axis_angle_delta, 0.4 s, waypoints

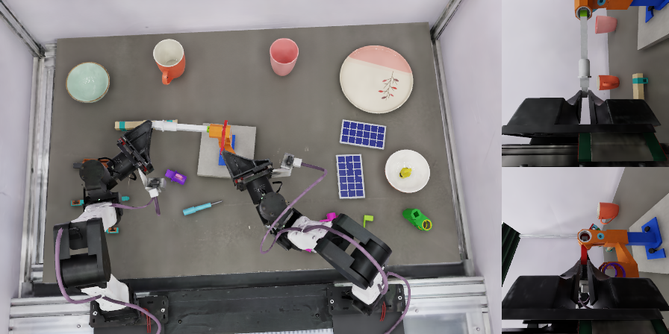R 357 29 177, 93 36 1, 1 0 -100, 13. L 439 223 176, 61 -79 -1, -2 1 -100, 13. Camera -14 -11 1441, 26 -1 -97, -5 -100 0

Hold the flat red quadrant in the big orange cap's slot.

right position: -0.2 0.2 0.0; gripper: 0.0
left position: -0.6 -1.4 0.0; rotation: 0.14 -0.98 -0.12 0.1; gripper: 0.0
